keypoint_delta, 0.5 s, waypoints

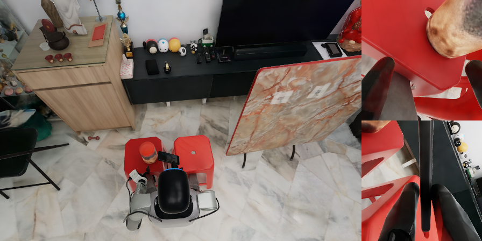R -50 1183 416, -30 24 92, 40 -85 35, 10. L -249 1215 374, -10 60 80, 73 -50 47, 73. Camera 1289, 0 84 54, 100 0 0

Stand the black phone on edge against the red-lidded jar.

R500500500504491504496509496 L564432503537438507594499526
